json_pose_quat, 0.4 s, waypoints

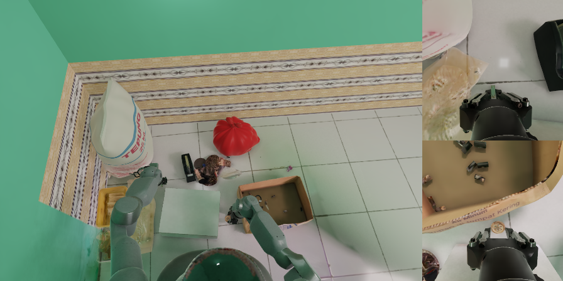R 390 -66 13, 1 25 -97, -100 4 0, 36. L 578 326 10, 21 1 -98, 12 -99 1, 10. Camera 69 21 1528, 47 1 -88, 4 -100 0
{"right": {"position": [0.390, -0.066, 0.013], "rotation": [0.093, -0.687, 0.715, 0.087], "gripper": 0.036}, "left": {"position": [0.578, 0.326, 0.010], "rotation": [0.000, -0.993, -0.058, -0.107], "gripper": 0.010}}

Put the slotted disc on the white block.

{"right": {"position": [0.389, -0.063, 0.089], "rotation": [0.111, -0.687, 0.710, 0.110], "gripper": 0.030}, "left": {"position": [0.568, 0.315, 0.136], "rotation": [-0.027, -0.981, 0.136, -0.135], "gripper": 0.003}}
